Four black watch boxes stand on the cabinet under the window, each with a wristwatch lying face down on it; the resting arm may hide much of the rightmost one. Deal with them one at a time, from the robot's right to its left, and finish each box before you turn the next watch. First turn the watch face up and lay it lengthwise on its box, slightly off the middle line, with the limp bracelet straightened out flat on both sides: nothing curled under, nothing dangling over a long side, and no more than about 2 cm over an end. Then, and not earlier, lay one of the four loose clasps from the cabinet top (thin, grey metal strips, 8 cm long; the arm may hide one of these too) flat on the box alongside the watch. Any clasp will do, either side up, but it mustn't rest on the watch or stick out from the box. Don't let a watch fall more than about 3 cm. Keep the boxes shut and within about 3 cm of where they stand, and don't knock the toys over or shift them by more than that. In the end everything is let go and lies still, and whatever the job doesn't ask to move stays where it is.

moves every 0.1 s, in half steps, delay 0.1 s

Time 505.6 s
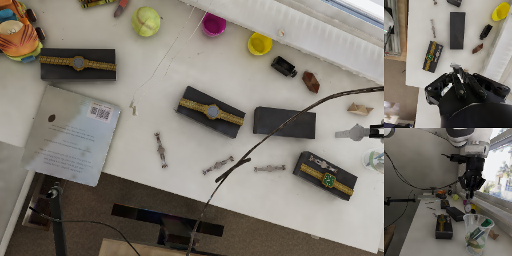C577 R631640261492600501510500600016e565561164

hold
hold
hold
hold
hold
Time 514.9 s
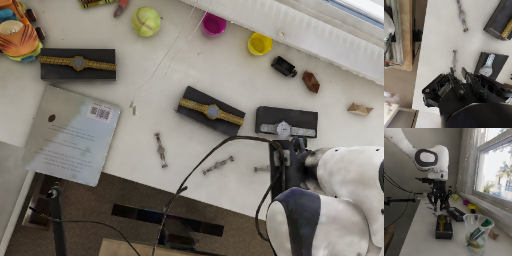C577 R592669241507600499498501600032e557557135

R480526491501494513500
R481524496502496511500
R481526496502496511500
R481522496504496510500
R482522495504496510500
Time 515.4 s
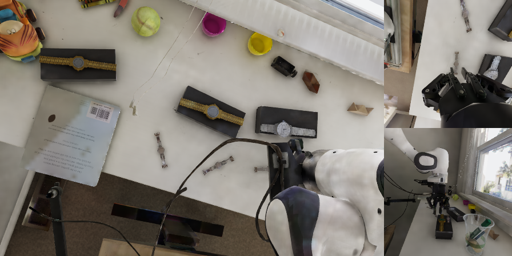C577 R592672241504600499497501600032e557557137

R482522495504496510500
R482518495504496510500
R483514496502498511500
R483510496501498509500
R485506495503498508500
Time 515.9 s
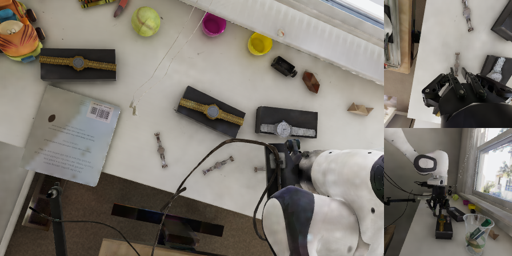C577 R591675240504600499497501600032e557557138

R485504495503496508500
R485504495503496508500
R486504497503498508500
R491502496502498506500
R493500497
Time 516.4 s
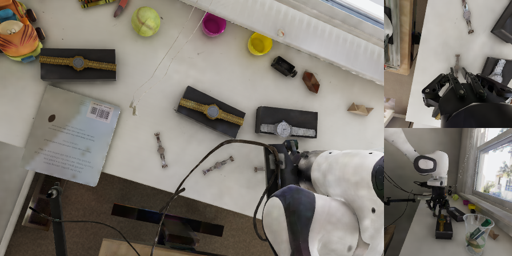C577 R590676240501600499496501600032e558557138

R496498498
R498496497
R498496497
R499496498
hold
